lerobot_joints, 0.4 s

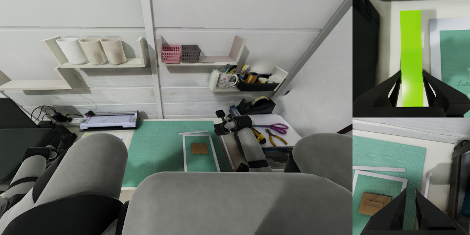R joints 11 20 -1 -129 11 81 -6, 496 -207 86, 49 9 -87, 19 -98 0, 20. L joints 12 54 28 -70 17 35 -46, 360 647 18, 46 3 -89, 8 -100 1, 49. Torso joints 691. Base. Camera 64 59 646, 70 -1 -72, 0 -100 1
{"right_j1.pos": 10.5, "right_j2.pos": 20.3, "right_j3.pos": -1.2, "right_j4.pos": -128.5, "right_j5.pos": 11.4, "right_j6.pos": 81.0, "right_j7.pos": -5.5, "right_grip.pos": 22, "left_j1.pos": 12.1, "left_j2.pos": 54.5, "left_j3.pos": 27.8, "left_j4.pos": -69.7, "left_j5.pos": 17.4, "left_j6.pos": 35.1, "left_j7.pos": -46.0, "left_grip.pos": 55, "t1.pos": 690.6, "forward.pos": 0.0, "left.pos": 0.0, "turn_left.pos": 0.0}

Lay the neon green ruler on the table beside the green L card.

{"right_j1.pos": 10.5, "right_j2.pos": 20.3, "right_j3.pos": -1.2, "right_j4.pos": -128.5, "right_j5.pos": 11.4, "right_j6.pos": 81.0, "right_j7.pos": -5.5, "right_grip.pos": 21, "left_j1.pos": 12.0, "left_j2.pos": 54.4, "left_j3.pos": 27.7, "left_j4.pos": -69.5, "left_j5.pos": 17.1, "left_j6.pos": 34.7, "left_j7.pos": -45.9, "left_grip.pos": 74, "t1.pos": 690.6, "forward.pos": 0.0, "left.pos": 0.0, "turn_left.pos": 0.0}
